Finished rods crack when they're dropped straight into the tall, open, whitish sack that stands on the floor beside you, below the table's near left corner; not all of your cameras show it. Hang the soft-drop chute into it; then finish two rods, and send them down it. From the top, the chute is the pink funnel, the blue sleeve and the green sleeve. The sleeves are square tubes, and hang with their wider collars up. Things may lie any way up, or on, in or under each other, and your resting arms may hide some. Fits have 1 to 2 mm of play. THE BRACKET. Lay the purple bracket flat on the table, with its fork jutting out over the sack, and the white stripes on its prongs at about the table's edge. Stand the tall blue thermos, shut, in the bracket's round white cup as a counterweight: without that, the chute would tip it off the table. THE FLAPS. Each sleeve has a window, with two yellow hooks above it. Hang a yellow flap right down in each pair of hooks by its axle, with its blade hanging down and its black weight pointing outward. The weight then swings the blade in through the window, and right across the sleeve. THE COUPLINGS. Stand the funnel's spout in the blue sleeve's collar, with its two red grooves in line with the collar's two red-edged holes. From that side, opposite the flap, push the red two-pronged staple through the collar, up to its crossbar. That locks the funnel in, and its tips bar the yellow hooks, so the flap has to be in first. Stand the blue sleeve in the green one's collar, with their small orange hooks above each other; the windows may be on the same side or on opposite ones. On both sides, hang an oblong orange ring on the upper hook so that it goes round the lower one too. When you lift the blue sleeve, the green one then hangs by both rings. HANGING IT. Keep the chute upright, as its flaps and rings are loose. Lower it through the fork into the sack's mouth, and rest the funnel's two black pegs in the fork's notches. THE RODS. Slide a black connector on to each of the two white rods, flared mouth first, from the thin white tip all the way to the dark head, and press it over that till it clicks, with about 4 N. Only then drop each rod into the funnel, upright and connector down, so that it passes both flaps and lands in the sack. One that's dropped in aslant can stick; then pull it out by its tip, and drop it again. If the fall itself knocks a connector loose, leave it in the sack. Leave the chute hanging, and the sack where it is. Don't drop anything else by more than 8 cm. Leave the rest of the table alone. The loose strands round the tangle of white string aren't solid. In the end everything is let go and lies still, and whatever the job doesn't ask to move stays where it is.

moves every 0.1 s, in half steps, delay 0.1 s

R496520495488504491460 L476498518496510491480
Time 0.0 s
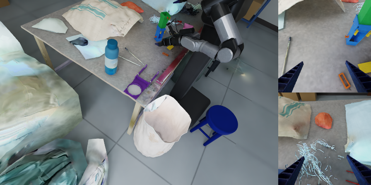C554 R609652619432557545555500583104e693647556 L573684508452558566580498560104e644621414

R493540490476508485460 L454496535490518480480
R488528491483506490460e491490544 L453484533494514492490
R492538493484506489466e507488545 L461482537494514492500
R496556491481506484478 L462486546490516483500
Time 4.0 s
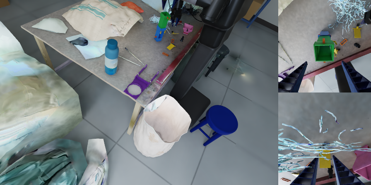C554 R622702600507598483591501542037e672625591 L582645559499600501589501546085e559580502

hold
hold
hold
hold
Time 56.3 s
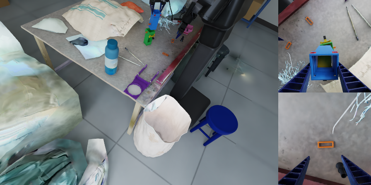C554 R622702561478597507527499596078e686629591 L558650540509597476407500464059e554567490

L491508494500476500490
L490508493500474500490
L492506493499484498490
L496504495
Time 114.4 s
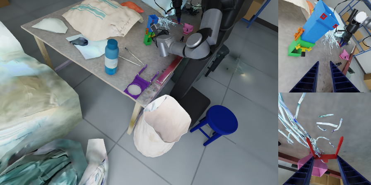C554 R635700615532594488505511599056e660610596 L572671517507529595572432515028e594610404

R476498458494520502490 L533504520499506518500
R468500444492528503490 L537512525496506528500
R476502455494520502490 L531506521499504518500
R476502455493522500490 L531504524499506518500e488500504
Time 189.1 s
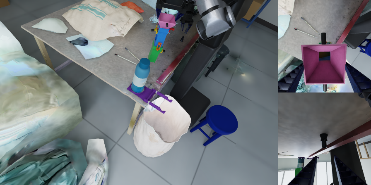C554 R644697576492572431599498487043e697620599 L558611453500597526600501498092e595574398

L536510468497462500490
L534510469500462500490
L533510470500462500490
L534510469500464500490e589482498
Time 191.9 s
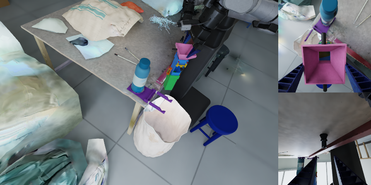C554 R644697576492572431599498487043e697620599 L581623408474597498494501600092e659563411

L502504489500490500490
L502502489500492500490
L501500492
hold
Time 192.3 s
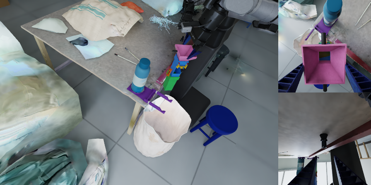C554 R644697576492572431599498487043e697620599 L581624406474597497489500599092e660563411

hold
hold
L501504482500484500490
L499510463500466500490
L500512457500462500490
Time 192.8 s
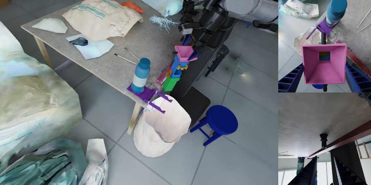C554 R644697576492572431599498487043e697620599 L581624403474597494480500598092e659562412

L500512457500464500490
L499510458500464500490
L497510457500464500490
L497512457500464497490
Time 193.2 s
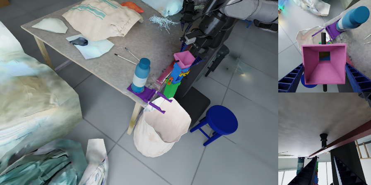C554 R644697576492572431599498487043e697620599 L581627394477596487453500588092e658561411

L497512457500462497490
L497510460500466500490
L497508467500472500490e487504490
L498506474500478500490
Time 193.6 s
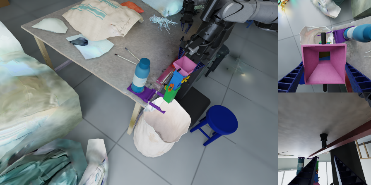C554 R644697576492572431599498487043e697620599 L580629385481597482431500573092e654559409

L499506488500490500490
L499504488500492500490
L496504488500488500490
L496504488500488500490
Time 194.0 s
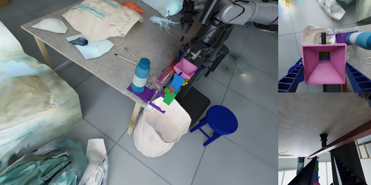C554 R644697576492572431599498487043e697620599 L580630382483597480424501565092e653559408

L497504490500492500490
L499502488500492500490
L498502491500492500490
L498502491500492500490
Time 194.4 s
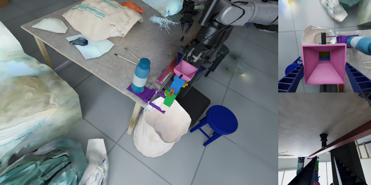C554 R644697576492572431599498487043e697620599 L580630379485597479419500559092e651559407

L498502491500494500490
L499502496
hold
hold
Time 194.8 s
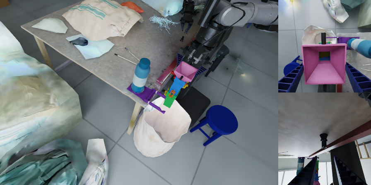C554 R644697576492572431599498487043e697620599 L580631378486596478417500556092e651559406

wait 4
L501530502
L504560505
L504572509
L502572506
L501572504
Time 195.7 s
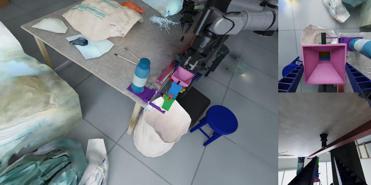C554 R644697576492572431599498487043e697620599 L580642378486596477417501556092e651564405

L502572506
L502572506
L501572504
L501572504e498556494
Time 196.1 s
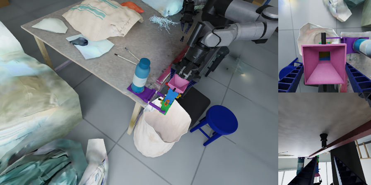C554 R644697576492572431599498487043e697620599 L580657378485596477417501556092e650572403

L502572503e498558494
L502574506
L501572504
L502572503
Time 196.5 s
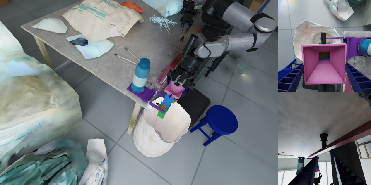C554 R644697576492572431599498487043e697620599 L580672379485596477418501557092e649582402

L501574502
L501574502
L501572504
L502566503
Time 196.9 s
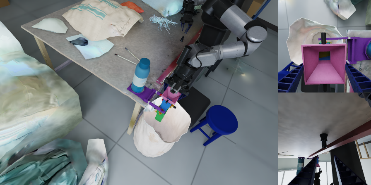C554 R644697576492572431599498487043e697620599 L580687378485596478418501557092e648592402

L502556503
L501544502e496538508
L501526502e498526507
L501522502
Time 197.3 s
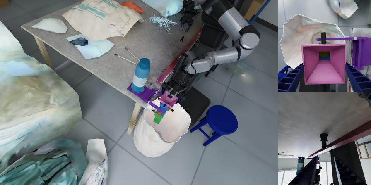C554 R644697576492572431599498487043e697620599 L580697379485596478417500556092e646599403

L503522500
L501522502
L501520502
L501516502
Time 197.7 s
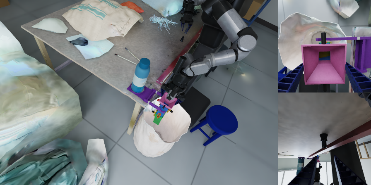C554 R644697576492572431599498487043e697620599 L580701379485596478417500556092e645602404

L501512502
L500512500
L500512500
L501512502
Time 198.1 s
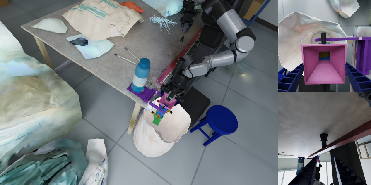C554 R644697576492572431599498487043e697620599 L580704379485596478417500556092e645603404

L501510502
L501506502
hold
hold
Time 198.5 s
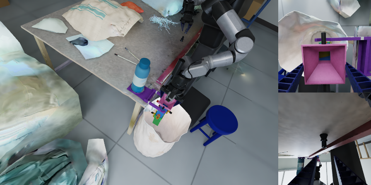C554 R644697576492572431599498487043e697620599 L581705379485596478417500556092e644605404

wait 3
L498512501
L498522501
L500524503
L501522502
L500520500
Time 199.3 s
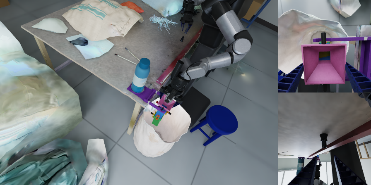C554 R644697576492572431599498487043e697620599 L580709379485596478417500556092e644607405

L500518500
L500518500
L501518502
L501510502501500502514
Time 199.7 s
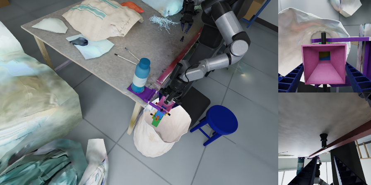C554 R644697576492572431599498487043e697620599 L580713379485596478417500556092e643609406

L500504500501500502512
L502500499500498500510
hold
hold
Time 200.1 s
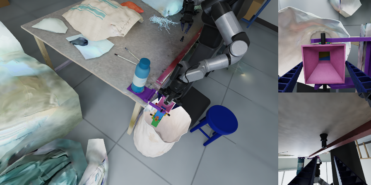C554 R644697576492572431599498487043e697620599 L580714379485596478417500556103e643610406

hold
L505476506
L507452512
L510440510
L508442511
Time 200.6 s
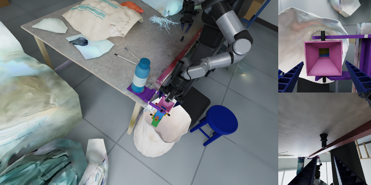C554 R644697576492572431599498487043e697620599 L581708381485596478417500556103e645607405

L506466505
L503490500
hold
hold
